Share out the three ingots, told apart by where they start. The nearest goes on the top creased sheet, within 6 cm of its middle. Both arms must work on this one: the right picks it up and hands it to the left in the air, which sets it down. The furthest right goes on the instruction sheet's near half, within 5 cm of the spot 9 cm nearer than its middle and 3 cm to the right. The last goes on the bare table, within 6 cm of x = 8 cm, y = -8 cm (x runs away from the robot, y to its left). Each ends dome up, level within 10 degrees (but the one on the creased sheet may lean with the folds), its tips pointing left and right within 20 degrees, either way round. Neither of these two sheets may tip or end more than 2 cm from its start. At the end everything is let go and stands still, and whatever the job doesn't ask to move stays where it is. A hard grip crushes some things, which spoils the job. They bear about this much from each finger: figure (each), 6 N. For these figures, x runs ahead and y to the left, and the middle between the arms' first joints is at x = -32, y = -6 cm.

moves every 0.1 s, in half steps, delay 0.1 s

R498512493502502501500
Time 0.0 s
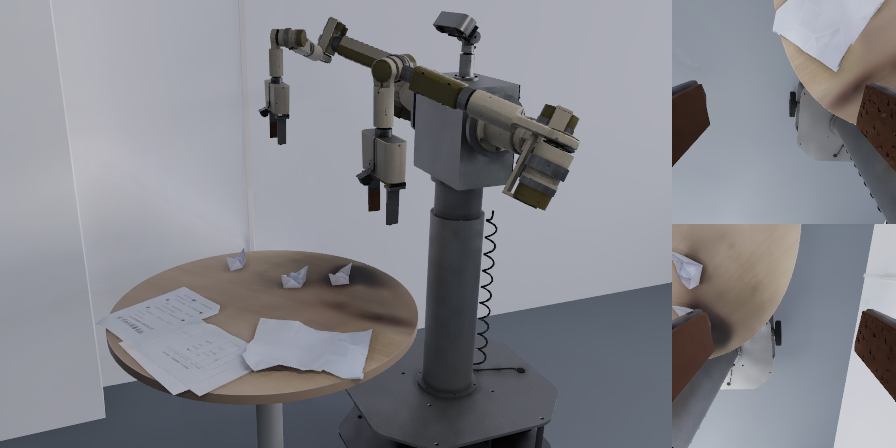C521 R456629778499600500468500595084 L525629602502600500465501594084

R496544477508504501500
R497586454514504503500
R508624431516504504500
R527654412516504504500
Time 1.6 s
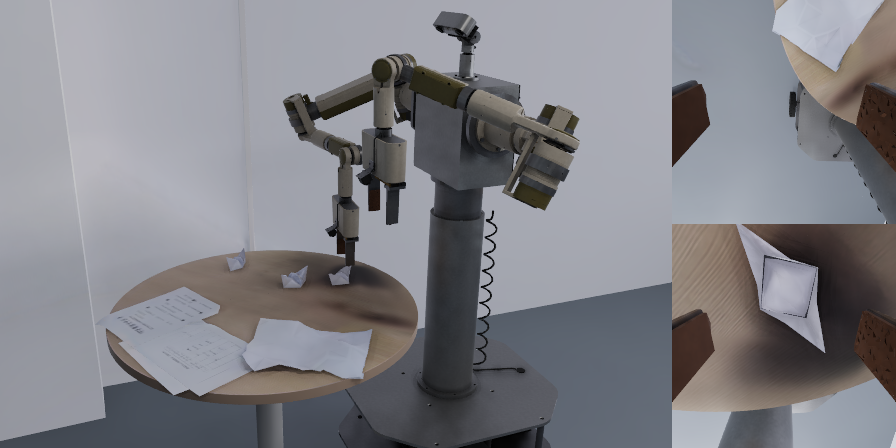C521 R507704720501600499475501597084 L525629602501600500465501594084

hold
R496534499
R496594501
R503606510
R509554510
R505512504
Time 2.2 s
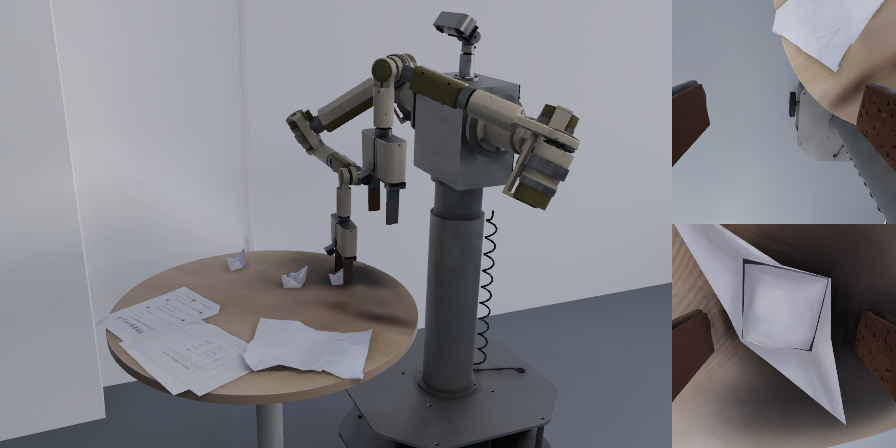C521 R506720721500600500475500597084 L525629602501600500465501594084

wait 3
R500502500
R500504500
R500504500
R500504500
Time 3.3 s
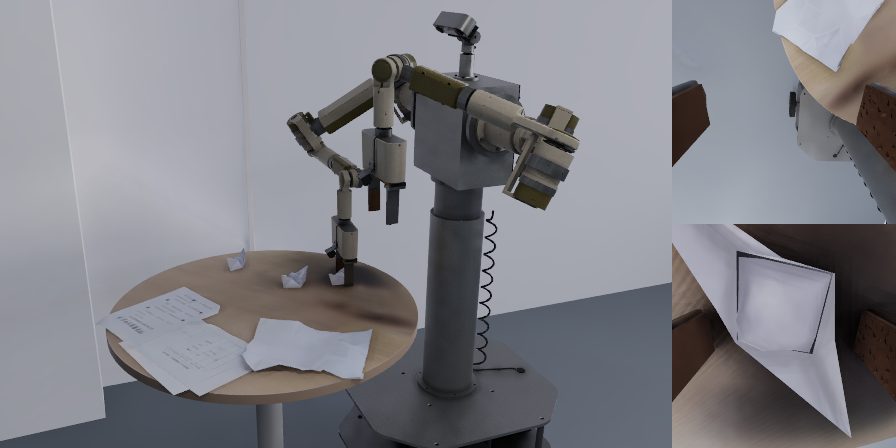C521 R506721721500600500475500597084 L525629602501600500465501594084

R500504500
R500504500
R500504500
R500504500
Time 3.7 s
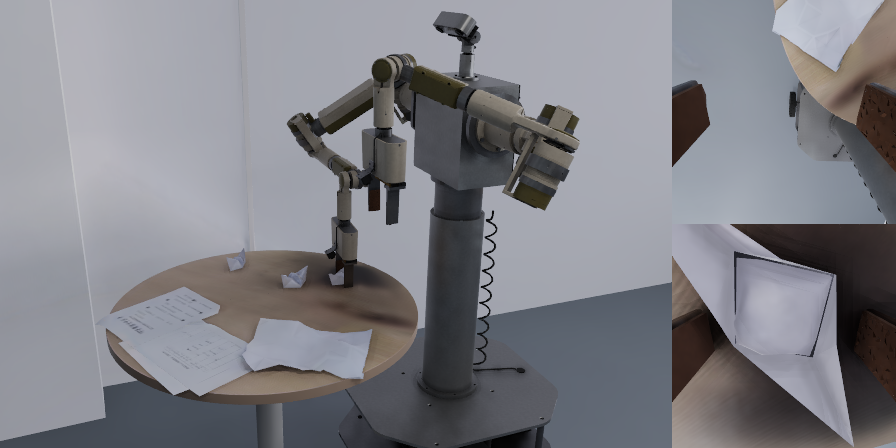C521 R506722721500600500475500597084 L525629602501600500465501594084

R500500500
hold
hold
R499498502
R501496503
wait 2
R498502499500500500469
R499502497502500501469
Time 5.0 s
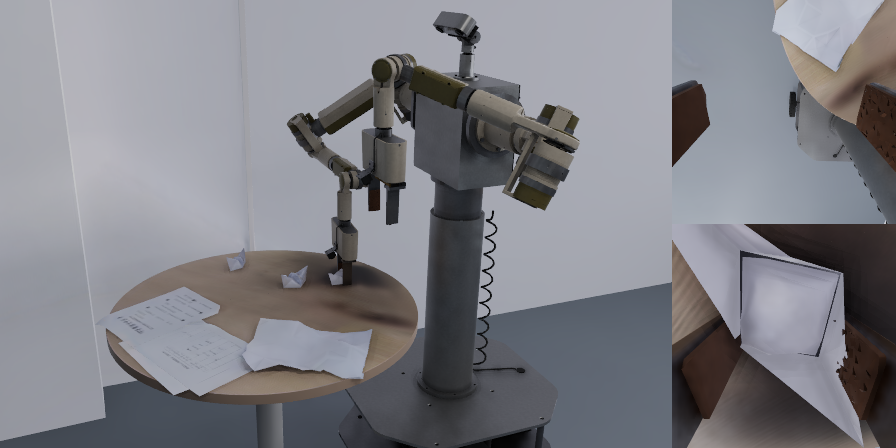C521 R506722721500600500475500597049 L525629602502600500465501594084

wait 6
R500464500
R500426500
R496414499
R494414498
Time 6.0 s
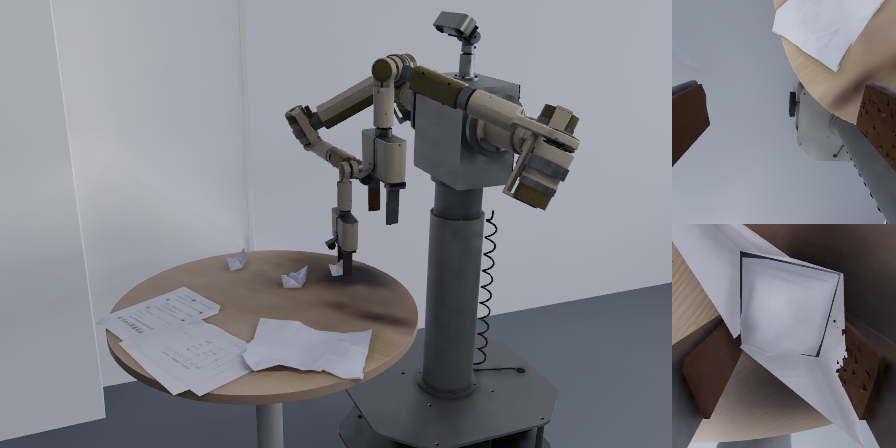C521 R507710721501600500475500597049 L525629602502600500465501594084

R494450498
R494486498
hold
hold
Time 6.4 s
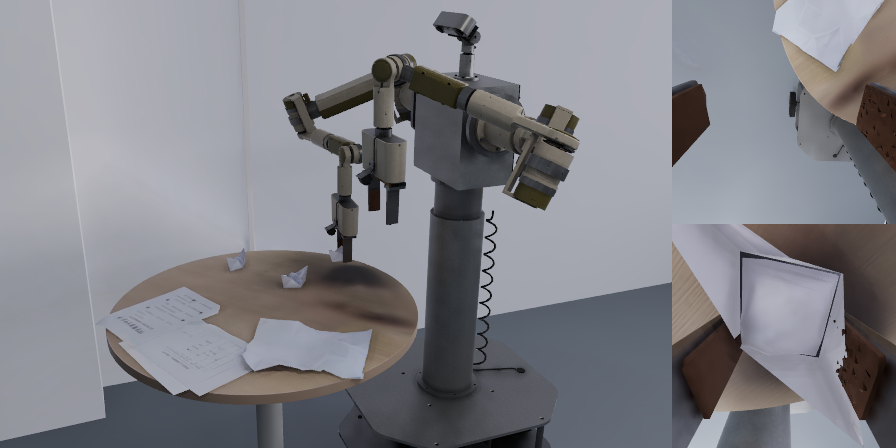C521 R506703721500600500474500597049 L525629602502600500465501594084

hold
R499502497
R494502494500508500500
R490502488500516500500
R485504482500522500500
R481506476500530500500
R474506472502536501500
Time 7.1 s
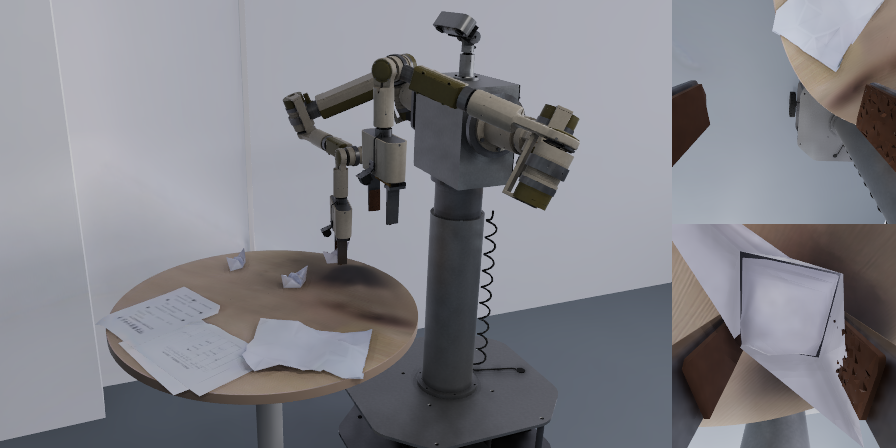C521 R502705718500600501493499600049 L525629602502600500465501594084

R471506468502542501500
R469504463500548500500
R467504461500550500500
R464504459502554501500
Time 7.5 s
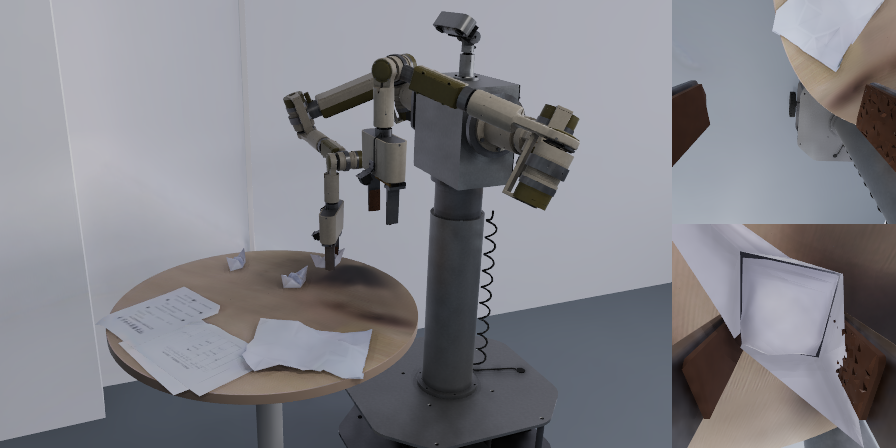C521 R495706710500600502530498595049 L525629602502600500465501594084

R462504457502558501500
R463502455502558501500
R462500457500560500500
R462500457499562502500
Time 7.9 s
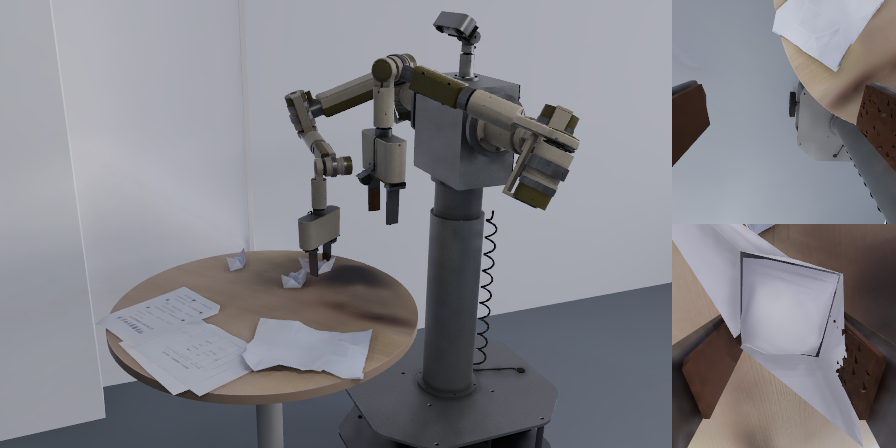C521 R486707700501600503575498567049 L525629602502600500465501594084

R462498457501562503500
R464496457499560502500
R466496460499558502500
R465496462499558502500
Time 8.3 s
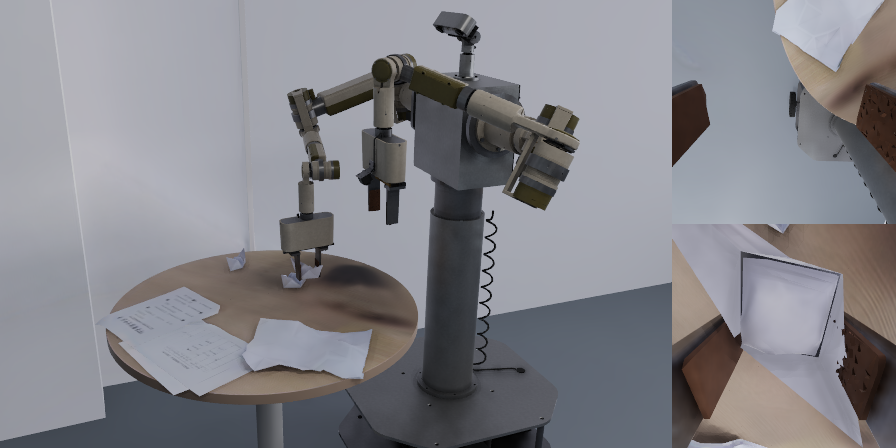C521 R479707692500600503595499530049 L525629602502600500465501594084

R469494463497556501500
R472494466498552499500
R474494472500548500500
R478492473499542502500
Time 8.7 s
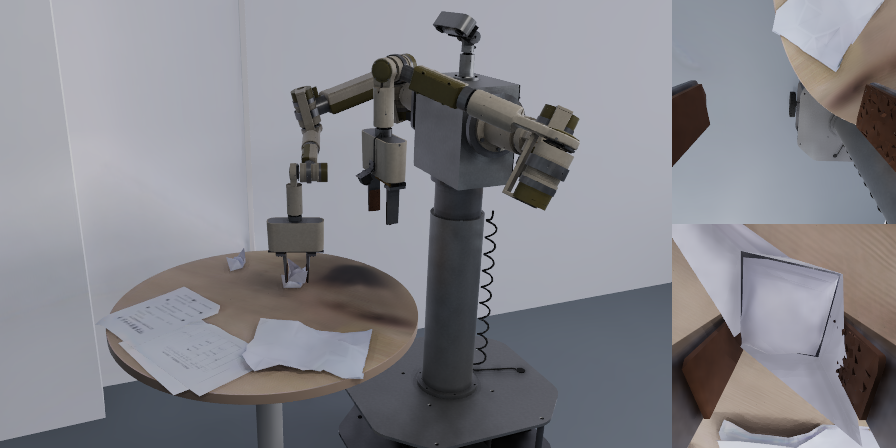C521 R472706685501600501599499488049 L525629602502600500465501594084

R481492476499538502500
R483494481500532500500
R486496484498524499500
R491496490498518499500
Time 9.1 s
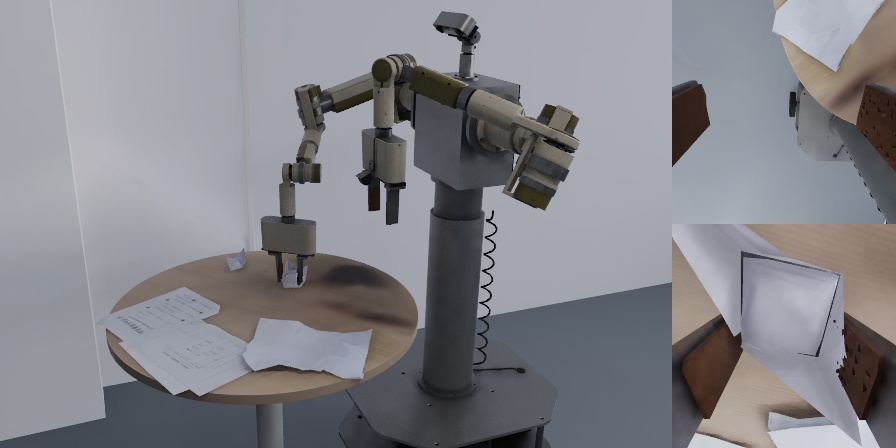C521 R468704681501600501593500464049 L525629602502600500465501594084

R496498494500510500500
hold
hold
hold
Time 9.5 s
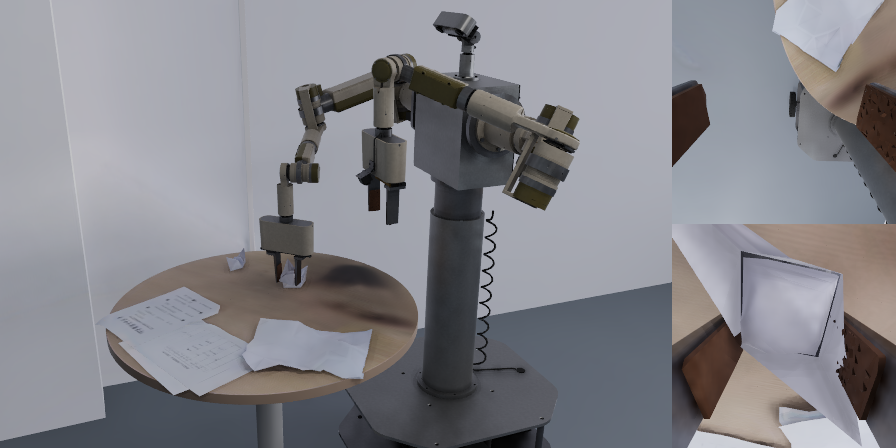C521 R468704680501600500591500460049 L525629602502600500465501594084

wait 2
L497502501
L485512505503502503500
L471522509504504506500
L459534513505506508500
L445544518509508512500
L436554519510510514500
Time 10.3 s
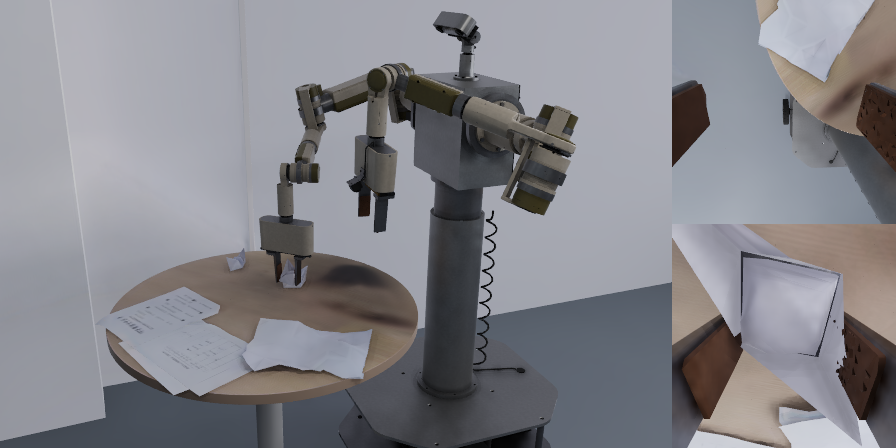C521 R468704680501600500591500460049 L515636605494600505470494595084

L428562523508512518500
L422568527510514520500
L419574530510516520500
L418578534509516522500
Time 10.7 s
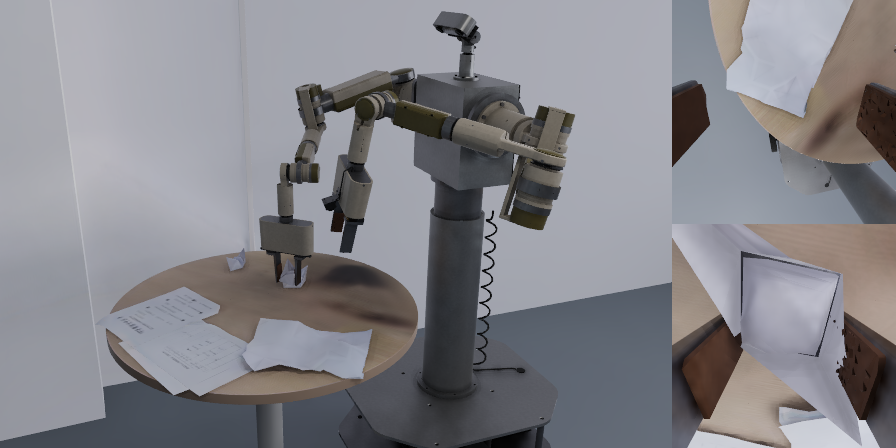C521 R468704680501600500591500460049 L497650611479597514483482597084

L416580538509518527500
L419584541509520529500
L427586544507520528500
L434584548506522530500
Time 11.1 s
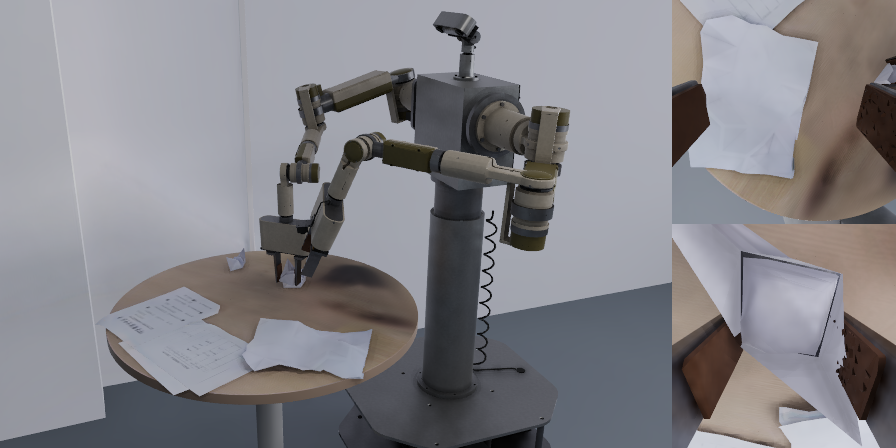C521 R468704680501600500591500460049 L478667620461588525502474597084

L440580555507524532500
L451578559506524532500
L463574561505524534500
L474566565505524534500
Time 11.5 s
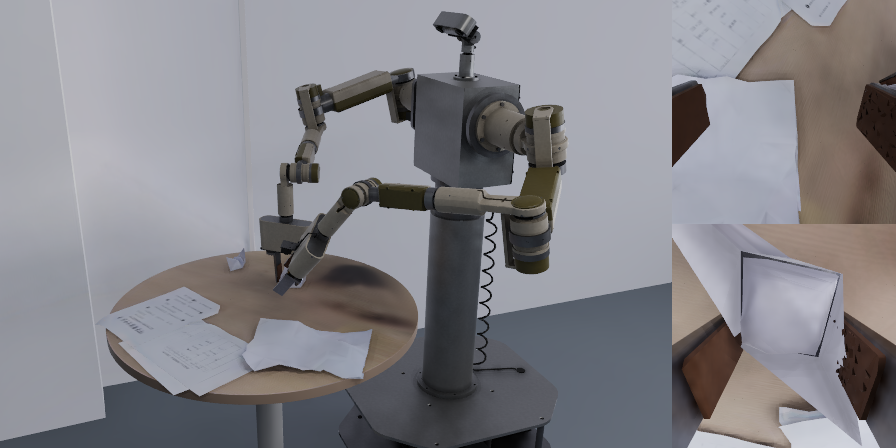C521 R468704680501600500591500460049 L466682633444573538528474592084

L486562567505522534500
L498554571505522534500
L510548572506520532500
L517538570506518532500
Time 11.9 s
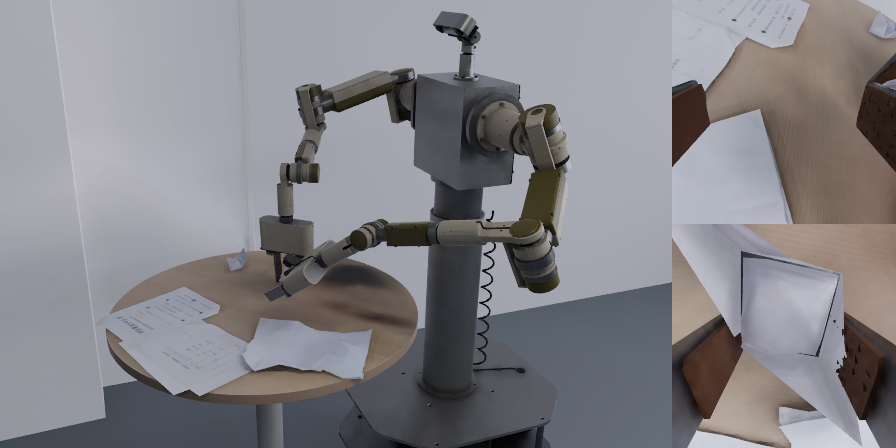C521 R468704680501600500591500460049 L463693648433554551549481585084

L528532570506518532500
L534526565506516530500
L538522559506514525500
L540516555504512523500
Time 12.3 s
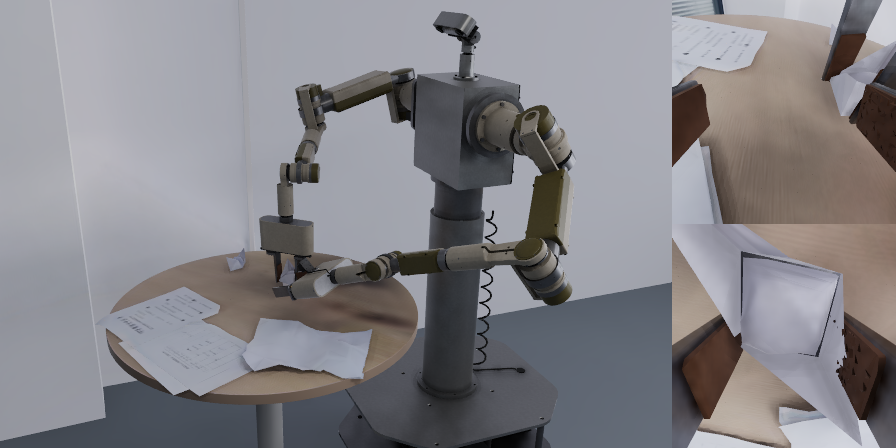C521 R468704680501600500591500460049 L470697663429535562563491577084

L538510548505510521500
L534506540505508517500
L529504532504506512500
L522502521503504510500
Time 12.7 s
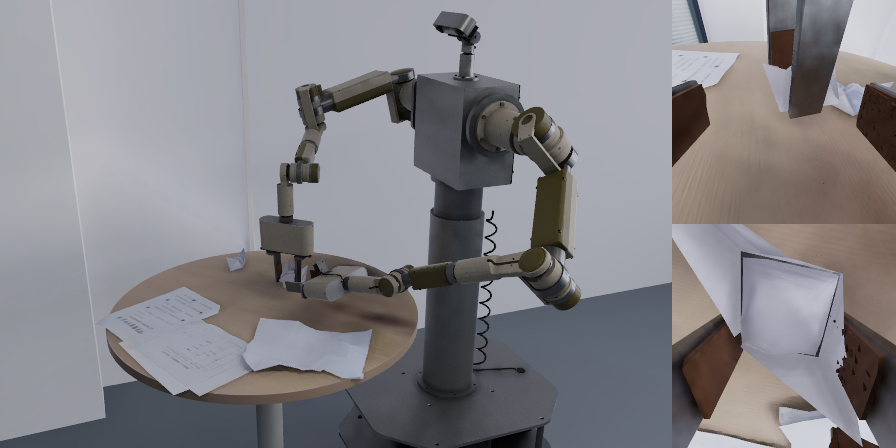C521 R468704680501600500591500460049 L477698671430523567569498573084

L513502511502502505500
L505502504
hold
hold
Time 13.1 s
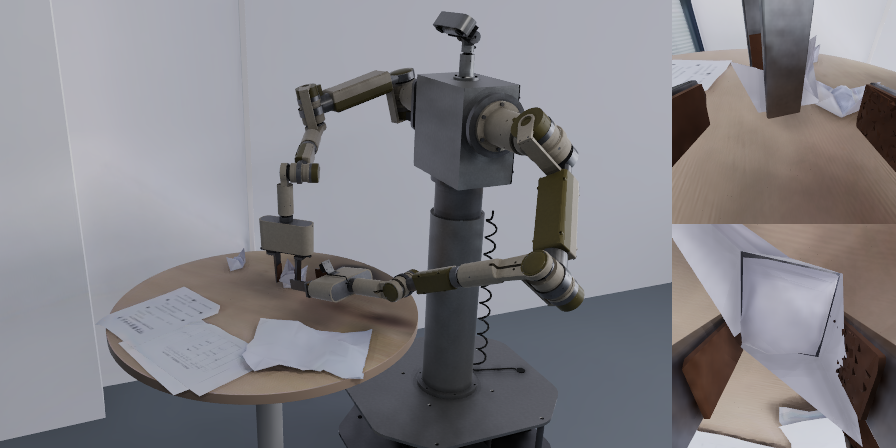C521 R468704680501600500591500460049 L478698673430521568569499572084

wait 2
L477506522
L435518562
L430514575
L467502543
L493498512
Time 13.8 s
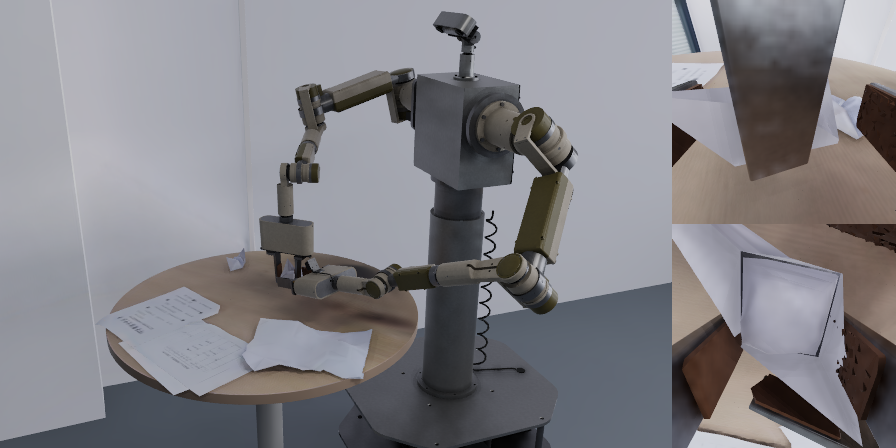C521 R468704680501600500591500460049 L468701684430520568570499572084

hold
hold
hold
L501500498500500500470
L500500500500500500470
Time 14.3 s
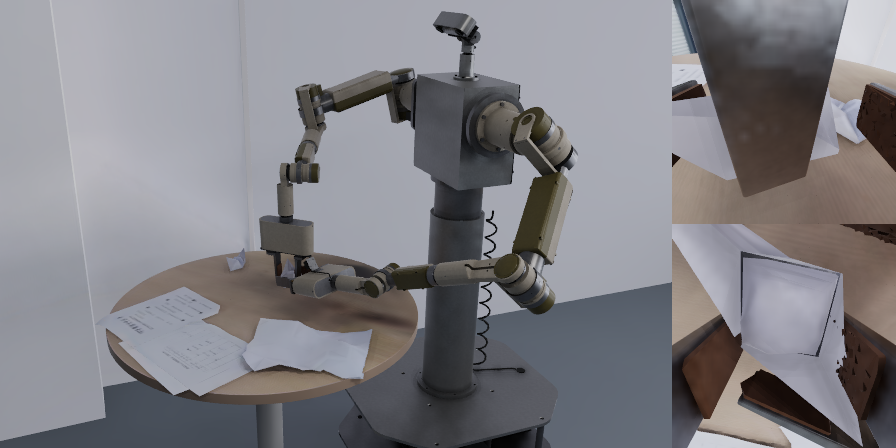C521 R468704680501600500591500460049 L468701684430520568570499572061

L500500500500500500491
hold
hold
hold
L500500500500500500493
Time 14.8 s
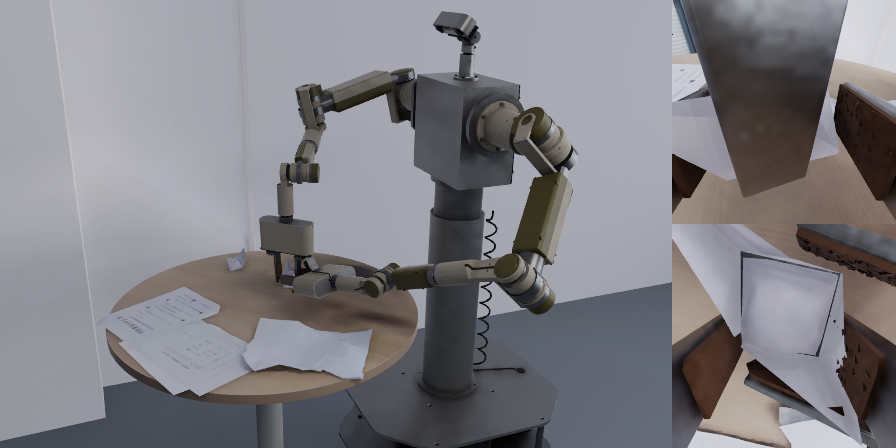C521 R468704680501600500591499460049 L468701684430520568570499572055

L500500500500500500493
hold
hold
hold
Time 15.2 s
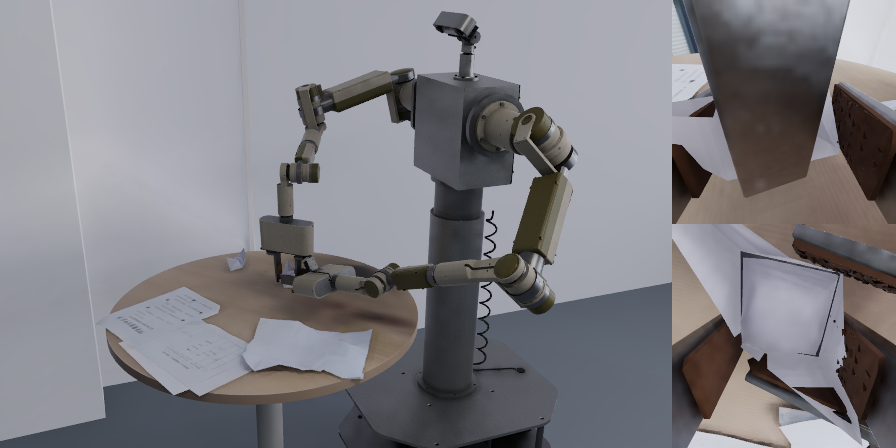C521 R468704680501600500591499460049 L468701684430520568570499572051

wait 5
R500500500500500500513
R500500500500500500513
hold
hold
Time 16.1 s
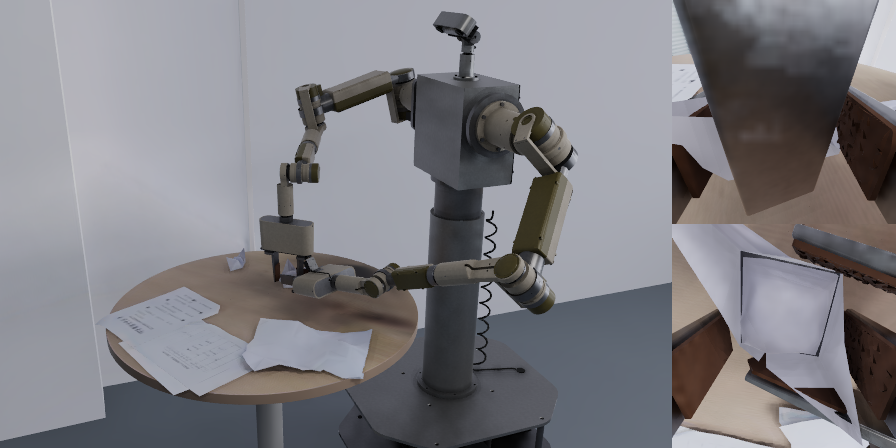C521 R468704680501600500591499460062 L468701684430520568570499572051

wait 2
R500460500
R500422500
R496408499499500502514
R494408500499500502514
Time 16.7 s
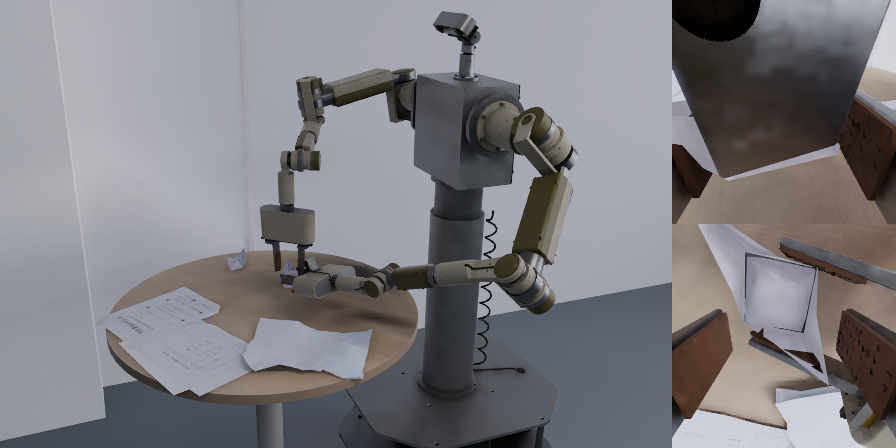C521 R468689680501600500592499460074 L468701684430520568570499572051

R496448499
R496486499
hold
hold
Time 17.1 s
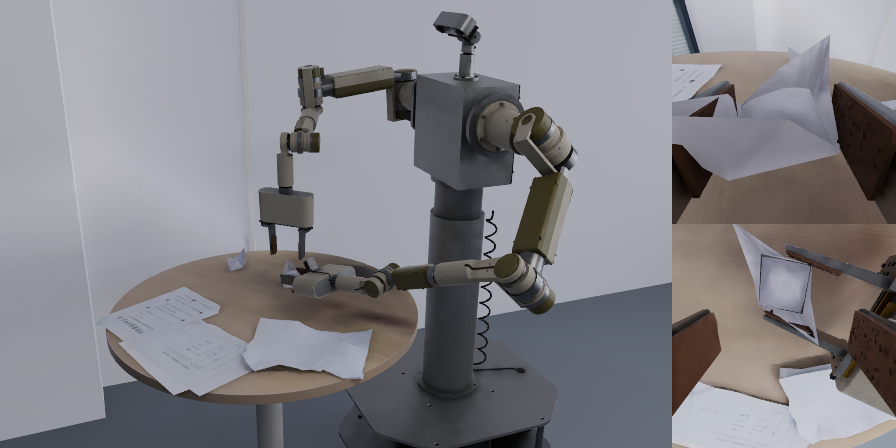C521 R468684679500600500592500460076 L468701684430520568570499572051

L500502489
L499506455498496499500
L502510413496492501500
L507512381496490499500
L516514361494490498500
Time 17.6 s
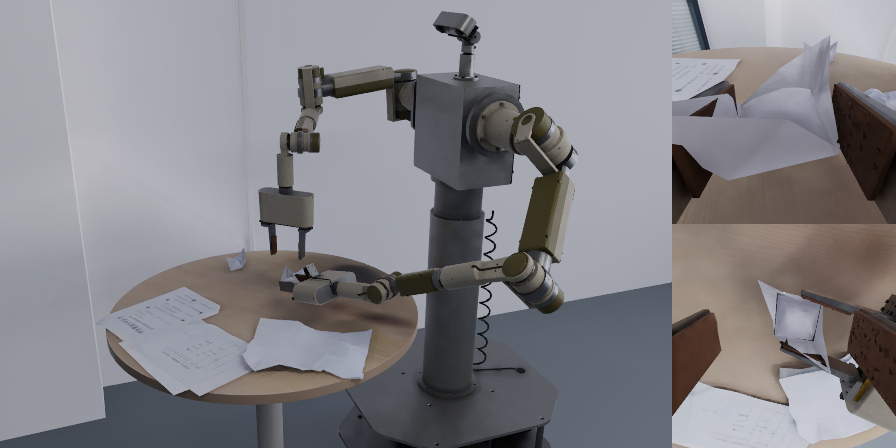C521 R468684679500600500592500460076 L468702668427522565566499575051

L528514351492490497500
L540514353493492495500
L548514360492494493500
L553514377493496491500
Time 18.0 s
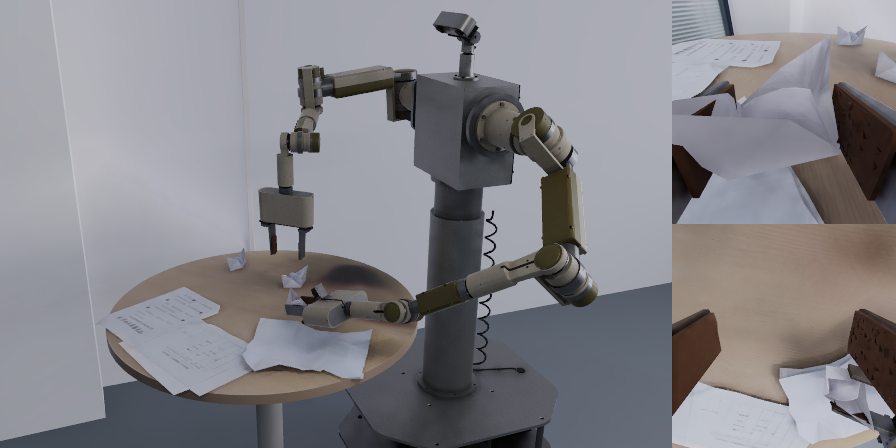C521 R468684679500600500592500460076 L476705637424527559562501579051

L550512397493496489500
L543512422495498492500
L527506454497500497500
L509504482
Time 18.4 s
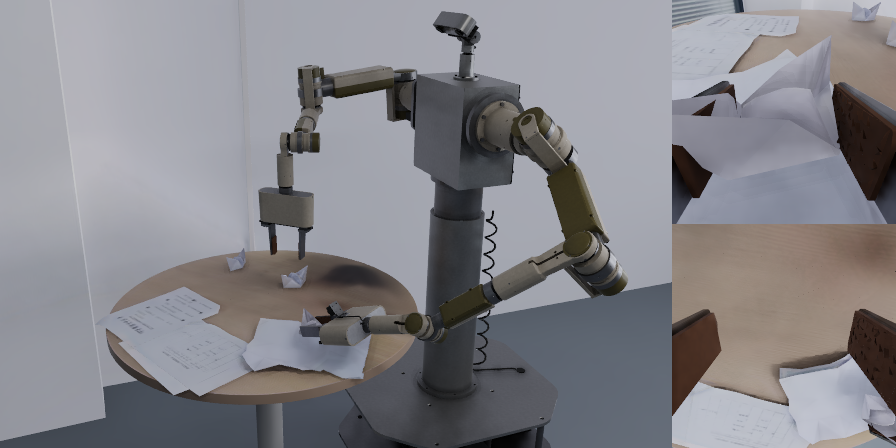C521 R468684679500600500592500460076 L485707620425533557560500580051

L501500496
hold
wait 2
L500518500
L500548500
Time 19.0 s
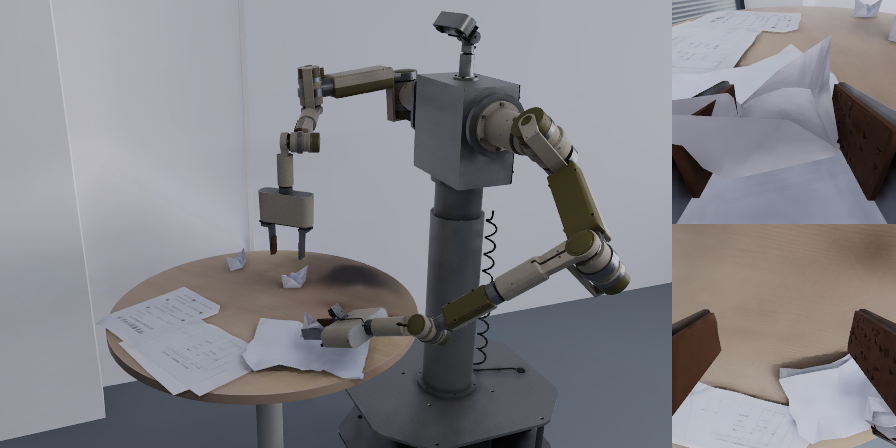C521 R468684679500600500592500460076 L485708620425533557561500580051

L500552500
L501526503
L501506503
hold
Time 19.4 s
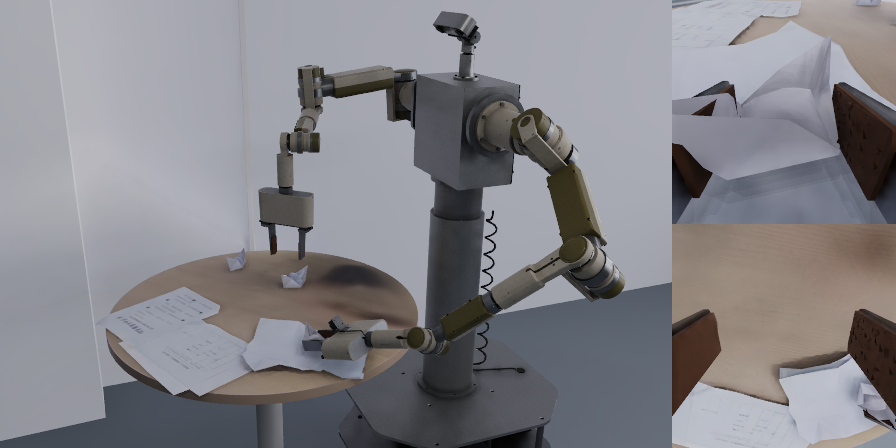C521 R468684679500600500592500460076 L485715620425534557560500580051

hold
hold
L500500500498500499524
L500500500500500500524
L500500500500500500505
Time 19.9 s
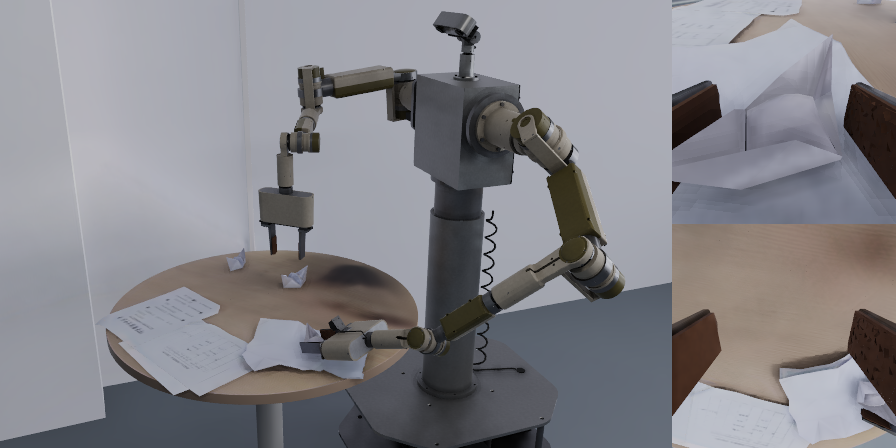C521 R468684679500600500592500460076 L485715620425534557560500580075

hold
hold
hold
L509454493
L518408485
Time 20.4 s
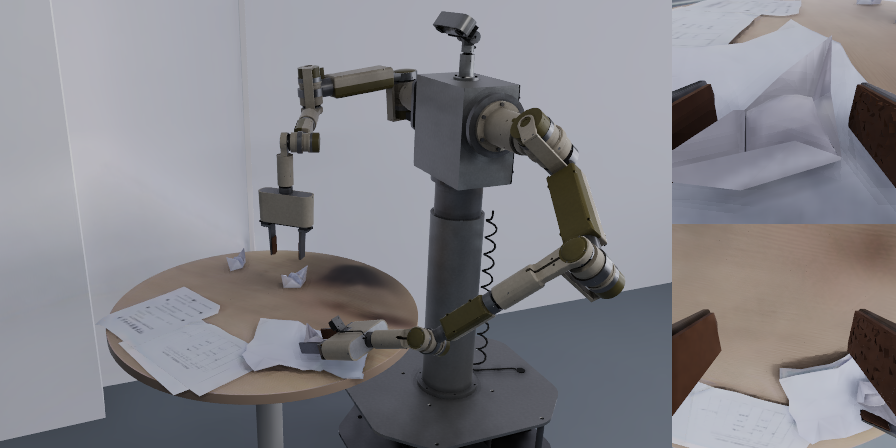C521 R468684679500600500592500460076 L486712620425534557560499580075

L523394478
L523394477
L514440484
L503486492
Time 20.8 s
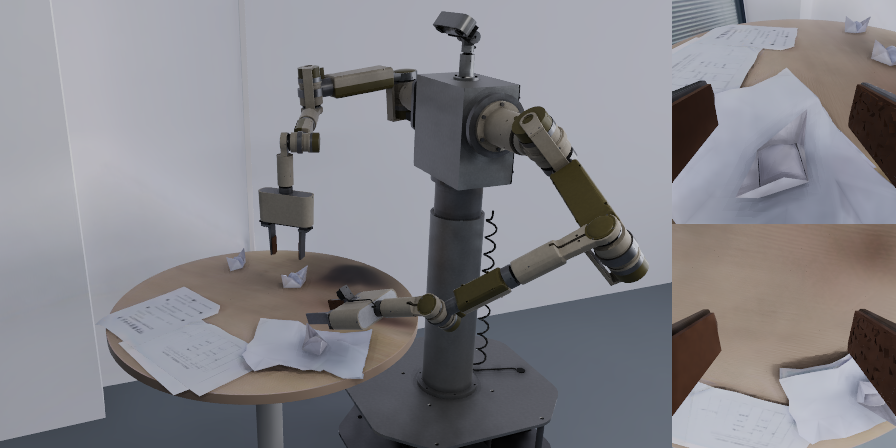C521 R468684679500600500592500460076 L490692617425534557560499580075

hold
hold
R499502502500502500500
R500506506500508500500
R497510514500514500500
